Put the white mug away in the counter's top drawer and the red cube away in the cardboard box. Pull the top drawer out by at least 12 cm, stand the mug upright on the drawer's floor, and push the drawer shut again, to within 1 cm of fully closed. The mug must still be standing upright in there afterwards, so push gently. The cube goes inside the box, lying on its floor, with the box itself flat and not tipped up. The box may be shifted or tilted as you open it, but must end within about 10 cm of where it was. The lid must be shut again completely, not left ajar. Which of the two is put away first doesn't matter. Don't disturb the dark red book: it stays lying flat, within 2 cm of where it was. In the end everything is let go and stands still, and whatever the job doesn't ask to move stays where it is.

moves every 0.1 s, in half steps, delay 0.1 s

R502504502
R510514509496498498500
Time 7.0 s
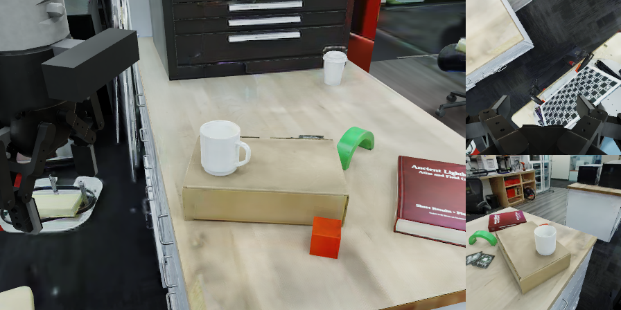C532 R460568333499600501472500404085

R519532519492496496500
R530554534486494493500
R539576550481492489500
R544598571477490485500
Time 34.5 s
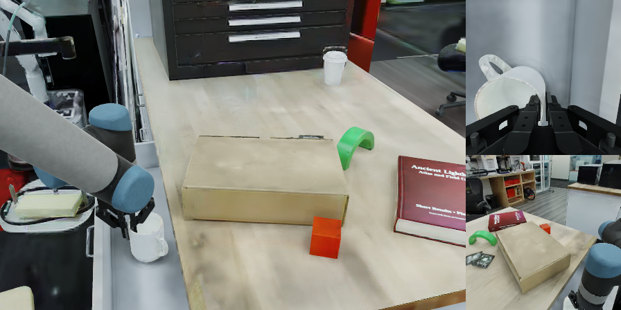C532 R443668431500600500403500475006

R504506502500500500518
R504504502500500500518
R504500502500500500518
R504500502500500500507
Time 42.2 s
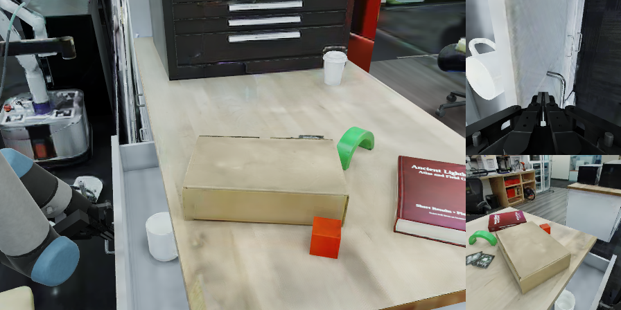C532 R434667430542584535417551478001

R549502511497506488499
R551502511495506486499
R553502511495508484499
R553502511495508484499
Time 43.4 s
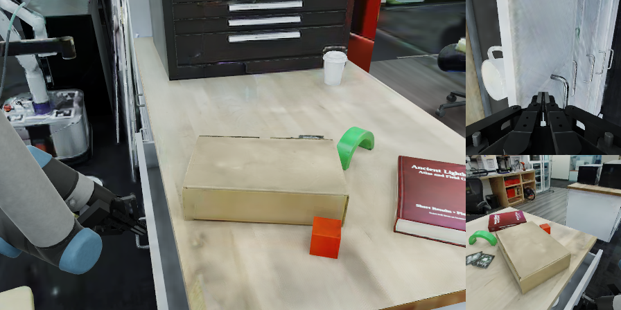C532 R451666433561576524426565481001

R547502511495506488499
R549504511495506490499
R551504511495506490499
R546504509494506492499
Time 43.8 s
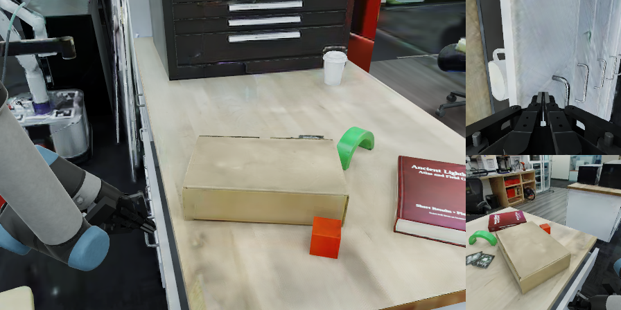C532 R455666435565573521429568482001

R538504506496504494499
R530504506
R524504503
R520504501
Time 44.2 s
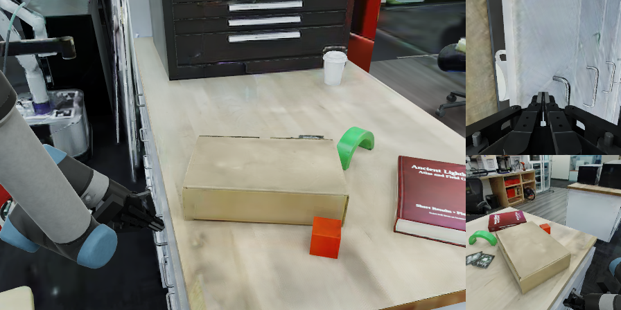C532 R460666436568571519431570482001

R516504501
R512504499
R510504499
R506504498
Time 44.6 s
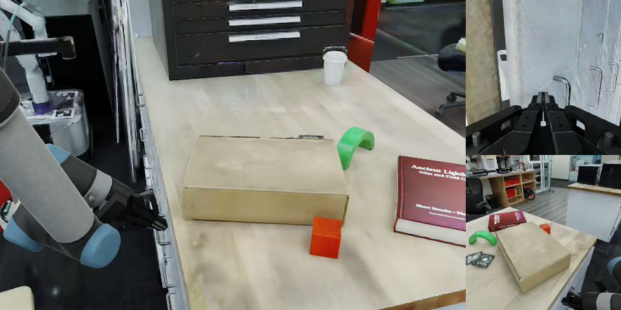C532 R462666436568571518432571482001

R496498496500500502540
R486490493500500502540
R476484491500500504540
R469478488500500504540
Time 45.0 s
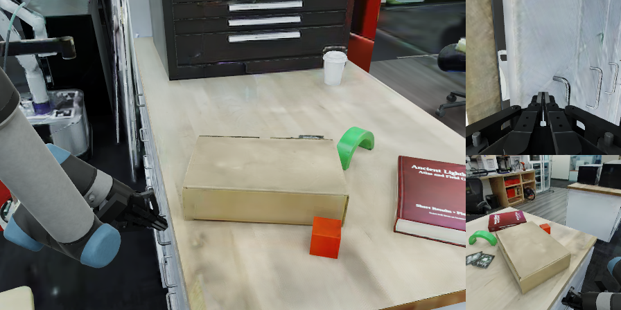C532 R462666436568571518431570482009

R463474488500498506540
R465476490500498506531
R467472490501498510519
R468468492501496514518
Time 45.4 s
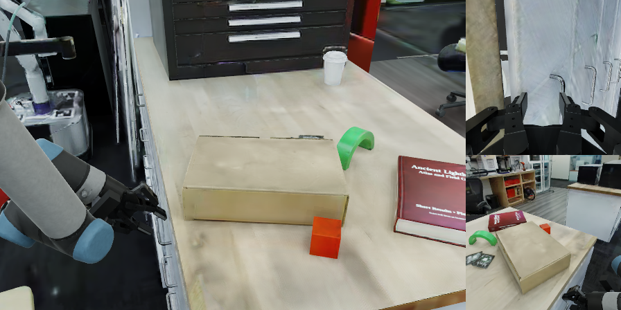C532 R458663435566572519430569482048

R468464492501496518505
R470462492501494520500
R474466493501494518500
R480464493501496520500
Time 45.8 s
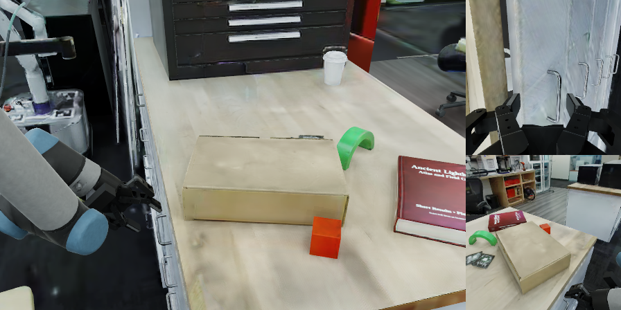C532 R454659435561576520426564481060

R484462493499496520500
R486458493499498522500
R488456493497498522500
R490460493497498520500
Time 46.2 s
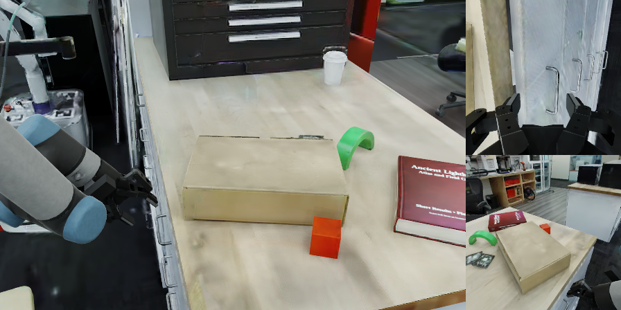C532 R452654434554581521421558479060

R494458496497498520500
R498456498497498520500
R500454500497500520500
R500452500497500522500
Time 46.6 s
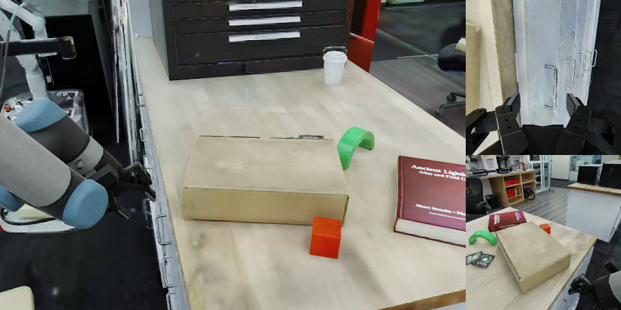C532 R451649434547586520417551478060

R502452500497500520500
R502464500497500516500
R502474500499500510500
R500484500
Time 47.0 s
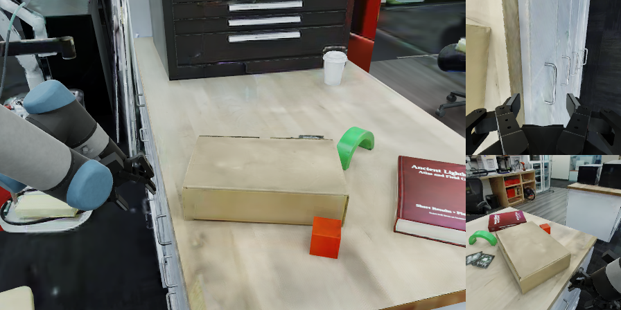C532 R451644434540590519413544477060

R500492500
R500494500
hold
hold
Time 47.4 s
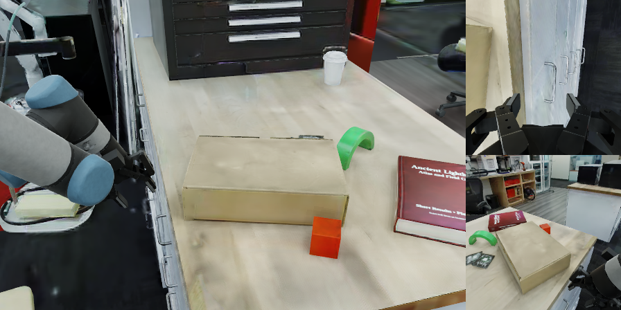C532 R451643434539590519412542477060

hold
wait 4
R504498504498498500500
R511492513498492498500
R522480529494484494500
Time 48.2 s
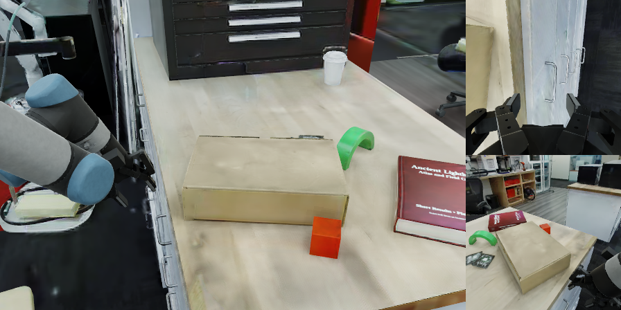C532 R452642434538590519412542477060

R537468546492472492500
R552454565489462487500
R568438582485452483500
R579424595481442479500
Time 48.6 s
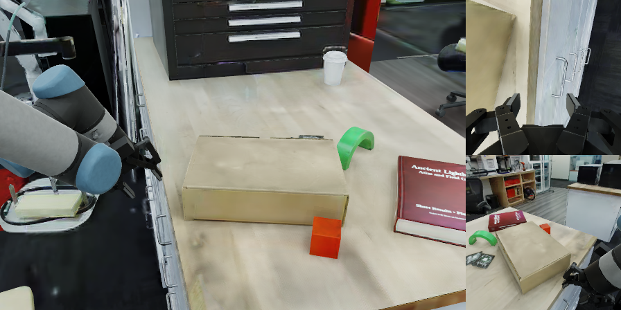C532 R456638439540589521417545467060

R586412603477436477500
R592402609475430473500
R596392610474428470500
R598386610472426468500
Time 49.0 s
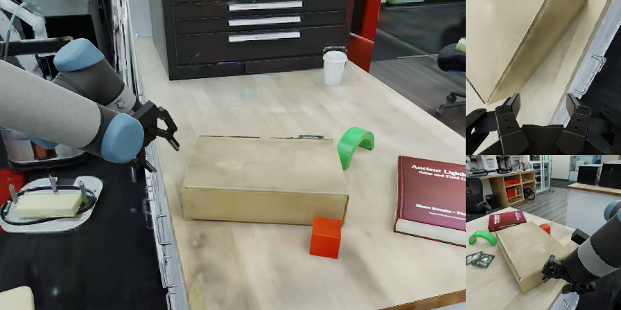C532 R466627451542587524433548444060

R596382606470426468500
R593380597470428468500
R587382589470430468500
R580390579472436468500
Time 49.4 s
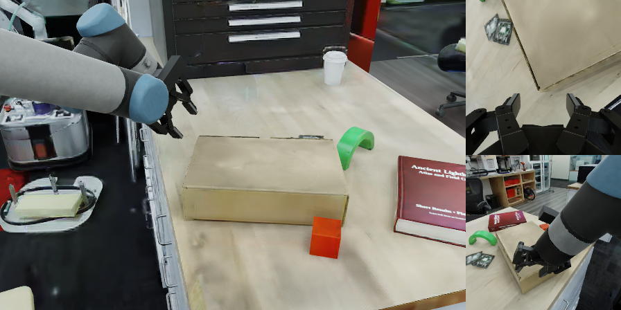C532 R477612464546584528461548421060

R570400568474442470500
R559414557477450475500
R548430545481460479500
R534452532485472485500
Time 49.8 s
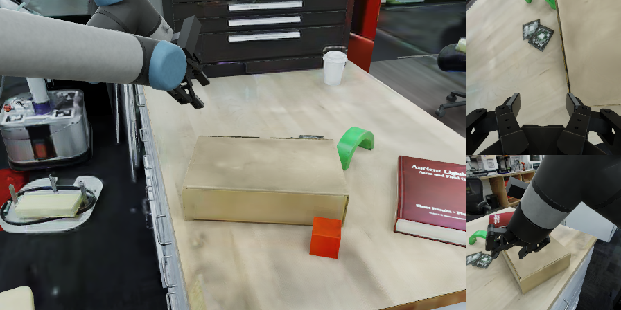C532 R486599473549581531488542410060

R523472519490482491500
R513488511494490496500
R508498506496494498500
R504504502
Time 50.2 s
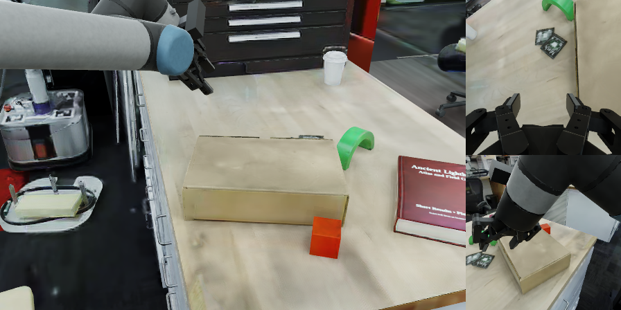C532 R489593476550580532498538408060

R502508502
R500510502
R500508500
R500506500
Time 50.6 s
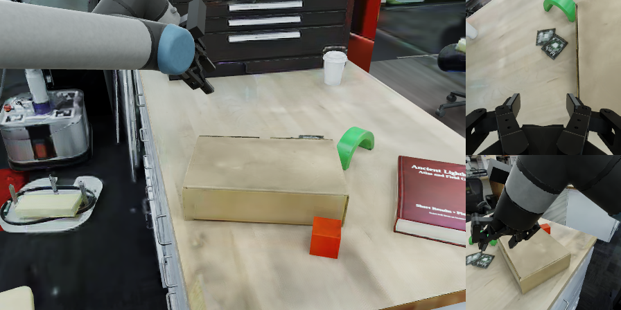C532 R490594476550580532499538407060

R500504500
hold
hold
hold
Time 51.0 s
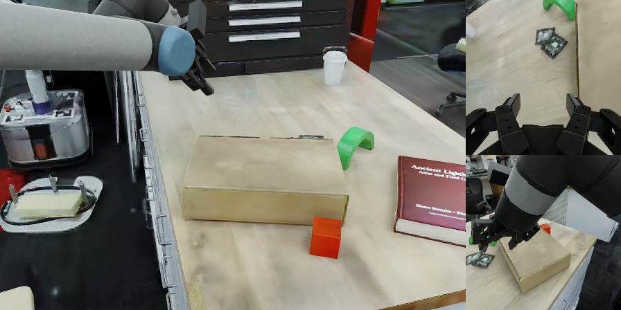C532 R490594476550581532499537407060

hold
R504504502496500500500
R518516505484496495500
R537536510466490492500
R559560515445480487500
R575582520423470482500
R587602519403460481500
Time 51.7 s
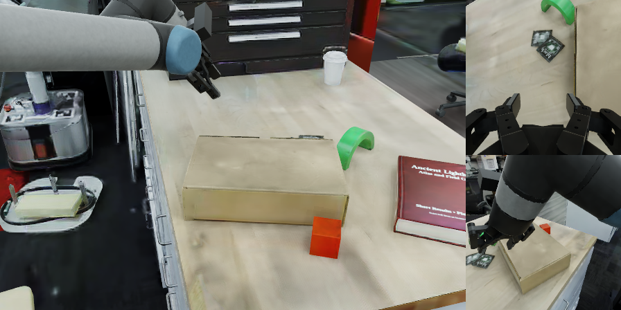C532 R494598477551583524504526403060

R593614515387452482500
R592620509375444485500
R586620503366438488500
R576616498362436494500
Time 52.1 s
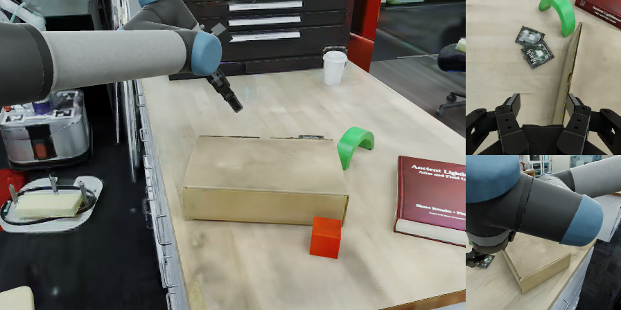C532 R505612479556583497522481404060

R564606494364436498500
R553594491372438503500
R539578490384446505500
R529562492403454507500
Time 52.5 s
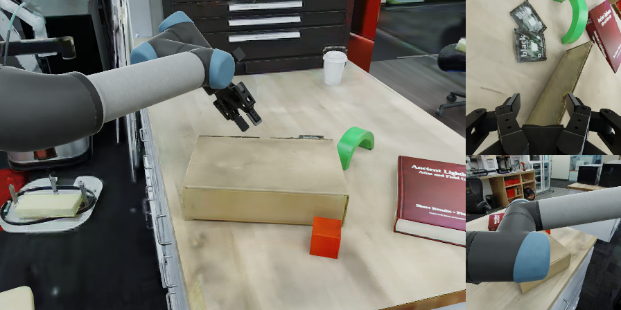C532 R513624478561574470541439432060

R516544495428466506500
R508528498452478505500
R504516500472488502500
R500508502486494501500
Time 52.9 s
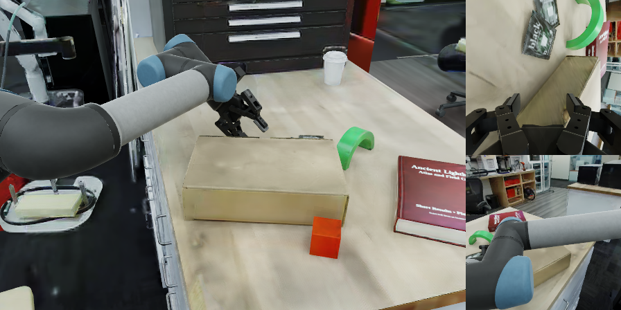C532 R517631477566561456552421468060

R498504502494496502500
R498502504
R496500504
R496500504
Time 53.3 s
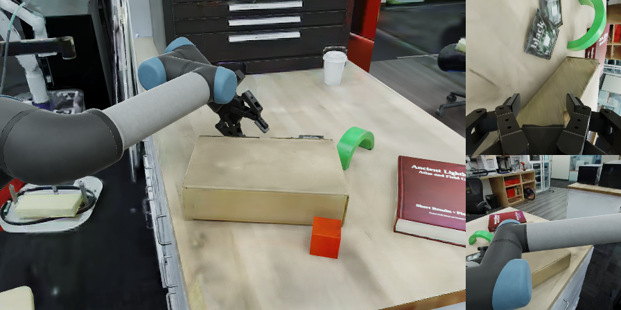C532 R517632477566559454553420474060

hold
hold
hold
hold
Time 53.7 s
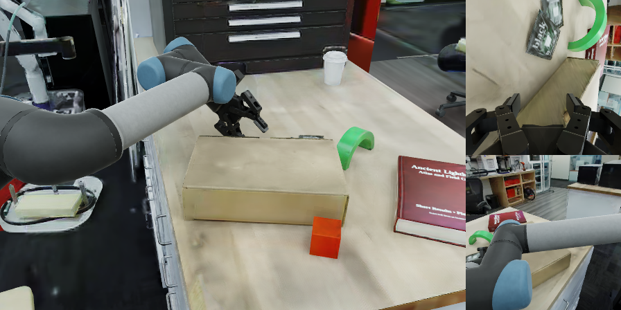C532 R517632477567559454554420474060

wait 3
R501506488
R499510476
R498512466
R498512460
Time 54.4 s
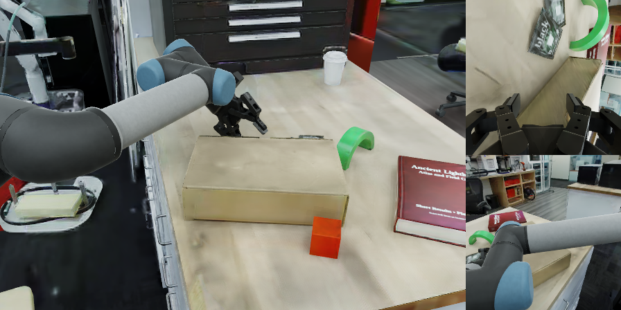C532 R517633476566559454554420474060

R500508464
R502504470
R501498474
R503494478
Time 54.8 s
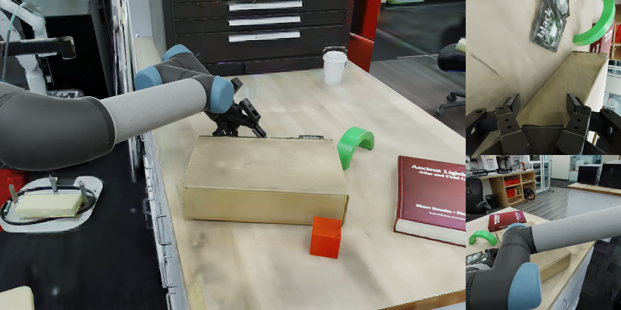C532 R516635472566559454554420474060

R503492480
R503490482
R503488484
R505484488
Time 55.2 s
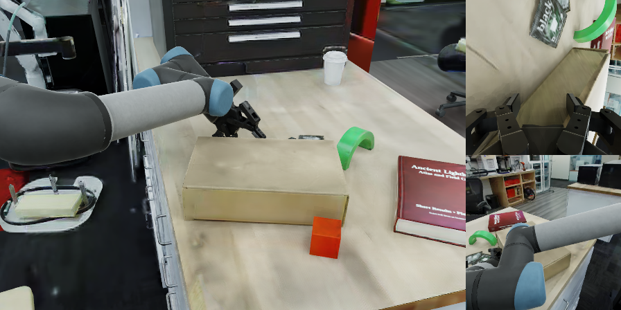C532 R516636470566559454554420474060

R505478490
R504474492
R504472492
R505468490
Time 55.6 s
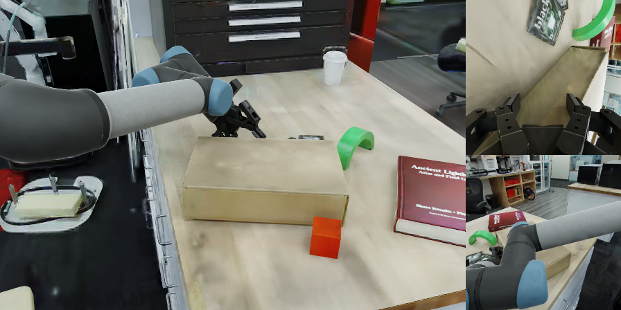C532 R516634469566559454554420474060

R505464490
R505458488
R505452486
R503450486
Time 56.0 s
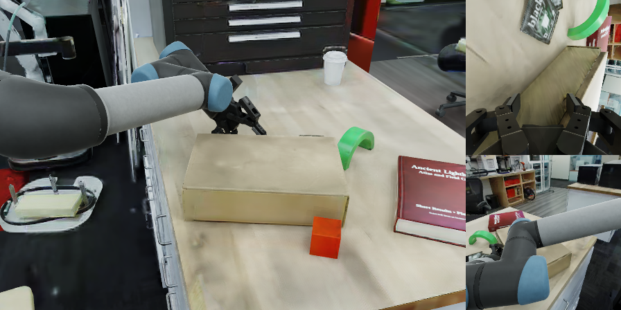C532 R516631469567559455554420474060

R503446486
R503446484
R503444484
R505452486
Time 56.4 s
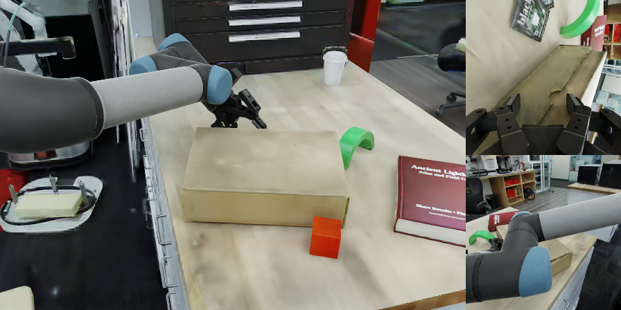C532 R516626467567559455554420474060

R505452486
R503452484
R503450482
R503456484
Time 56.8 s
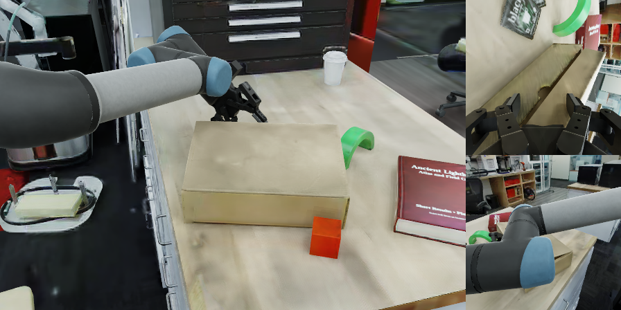C532 R515621466567559455554420474060

R503454482
R503454480
R503450478
R503458480
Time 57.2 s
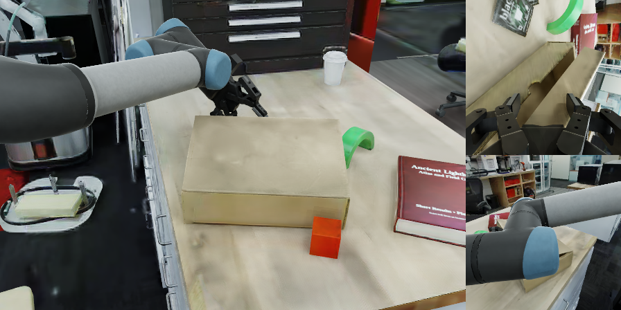C532 R515617465567559455554420474060

R503456478
R503456478
R503452476
R503458478
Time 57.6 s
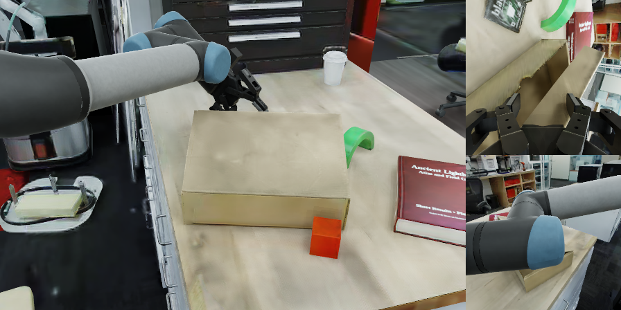C532 R515612463567559455554420474060

R503458476
R503456474
R501454474
R503460476
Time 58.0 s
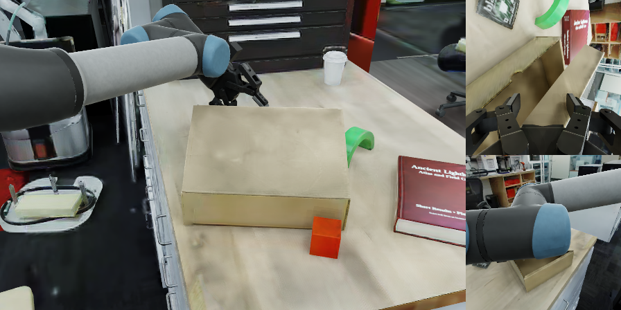C532 R515608461567559455554420474060

R501458476
R501456474
R502454472
R503460476
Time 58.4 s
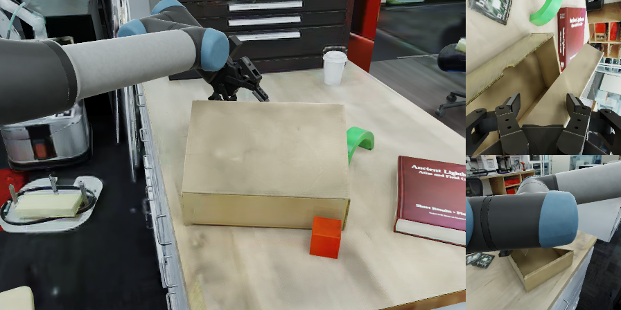C532 R515604458567559455554420474060

R503458474
R501458474
R502456470
R501460474
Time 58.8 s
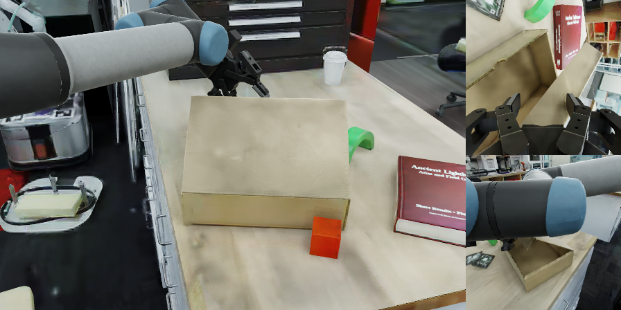C532 R515600456566559455554420474060

R502460472
R502460470
R502458468
R502462472
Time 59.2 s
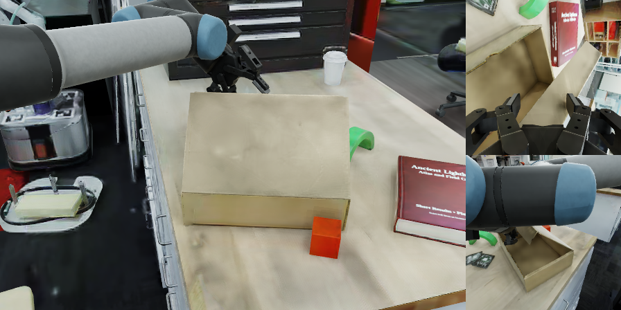C532 R515597453566559454554420474060

R502462470
R502462468
R502460464
R502466470
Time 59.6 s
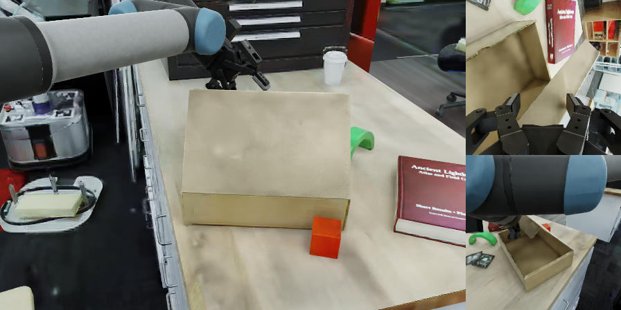C532 R514592450566559454554420474060

R502466466
R502466464
R502464462
R502470466
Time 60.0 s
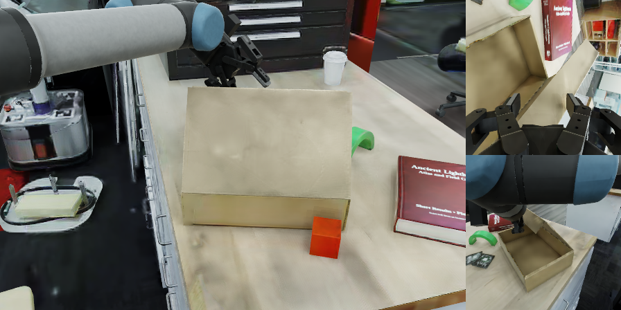C532 R514589446566559454554420474060

R502470464
R500470462
R500468458
R500472464
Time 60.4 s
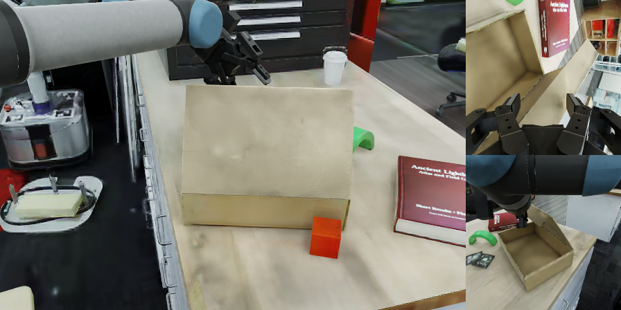C532 R514586442566559454554420474060

R500474462
R500474460
R500474456
R500478462
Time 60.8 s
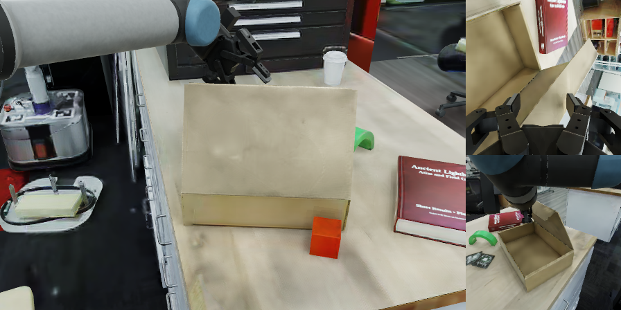C532 R514584439566559454554420474060

R500478460
R500478458
R501478454
R500482460
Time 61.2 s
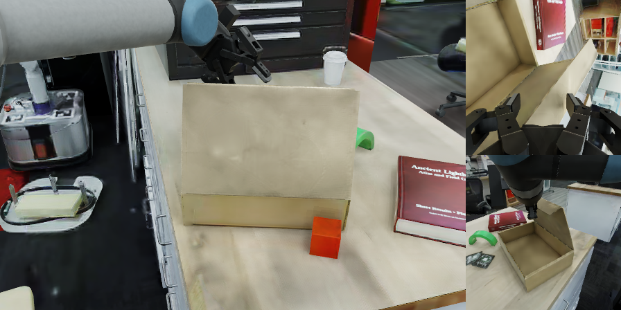C532 R513582434566559454554420474060

R500482458
R500484458
R499484454
R500486460
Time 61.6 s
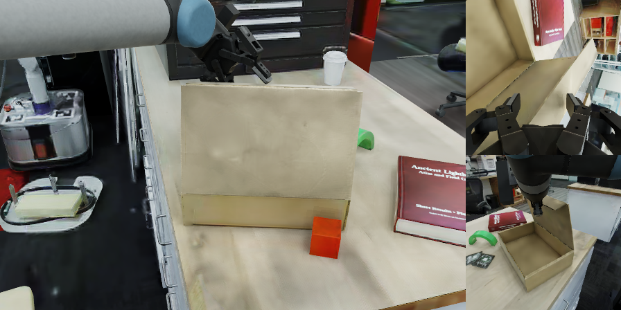C532 R513581429567559454554420474060

R498486458
R498486456
R498486456
R498488456
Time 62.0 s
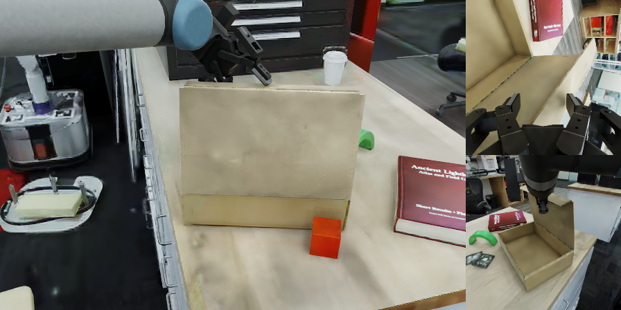C532 R513580425567559454554420474060

R500490456
R500492458
R500492458
R499492476
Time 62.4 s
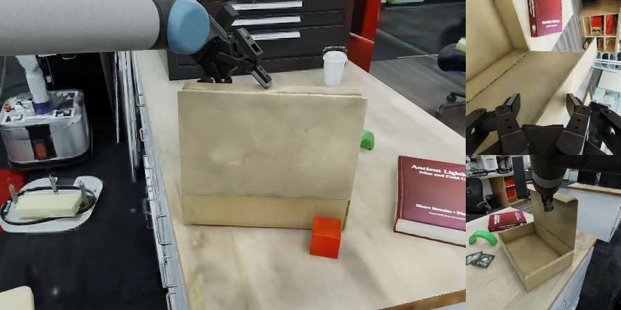C532 R513579420567559454554420474060

R500492494
R497486512
R495482524
R490476533
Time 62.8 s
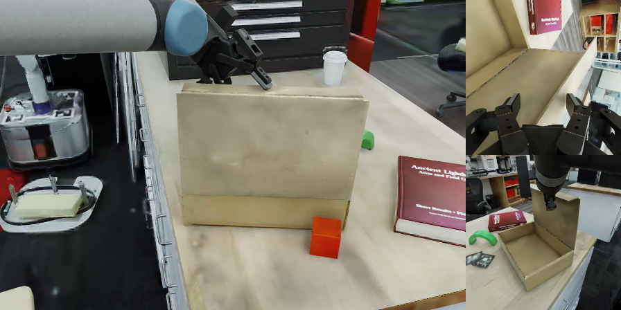C532 R512578418566559454554420474060

R488474537
R486474539
R486474539
R488474537
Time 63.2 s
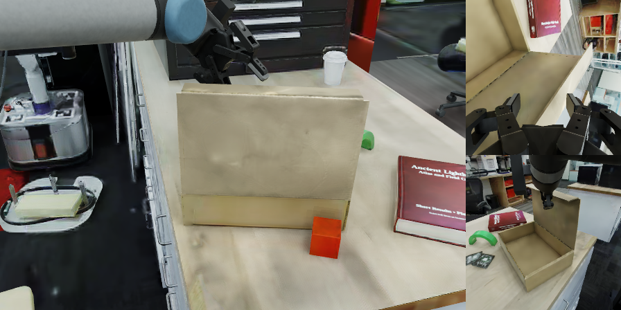C532 R511576422566559454554420474060

R490468530498500498517
R493462524498500498517
R495456518498500498517
R495452514500500500516
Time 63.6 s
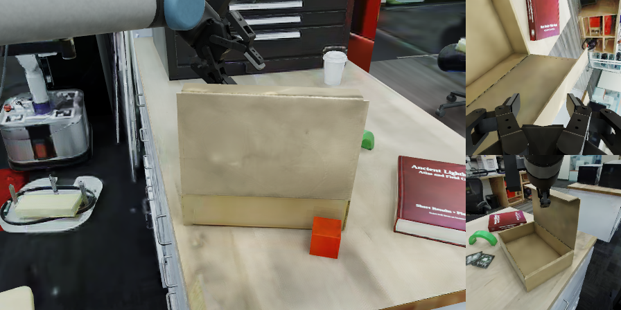C532 R509572426567559454553420474067

R495450512
R497450512
R497450512
R497454512
